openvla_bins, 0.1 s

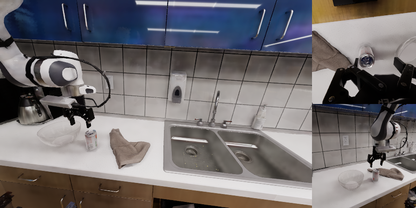R -383 113 564, -5 94 34, -98 -11 15, 87. Camera 461, 6 -95 -31

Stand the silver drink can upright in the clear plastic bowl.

130 127 130 128 128 128 255
